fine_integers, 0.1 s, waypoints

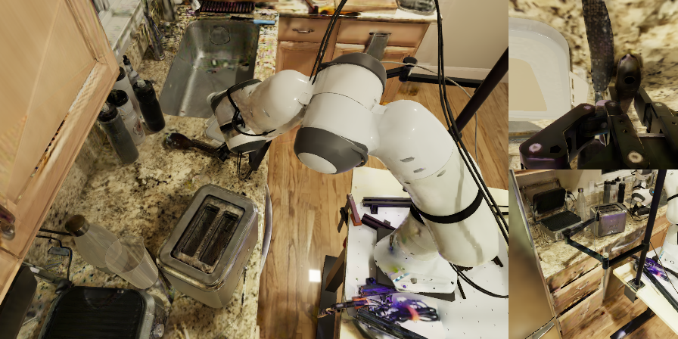R 618 -264 24, 62 -13 -77, 19 98 0, 22. Camera 328 399 934, 13 -56 -82, -97 -23 0
61847,-26380,2427,2357,24453,-904,2223

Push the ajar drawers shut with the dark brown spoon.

60885,-25841,6268,2385,24369,-973,0
